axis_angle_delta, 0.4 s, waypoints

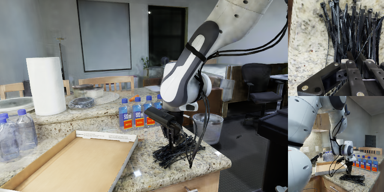R 553 43 36, 3 1 -100, 99 14 3, 12. Camera 11 435 422, 87 -43 -24, -45 -89 -2

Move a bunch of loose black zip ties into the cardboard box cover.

position: -0.8 0.0 -0.1; rotation: 0.13 0.79 -0.60 0.8; gripper: 0.0
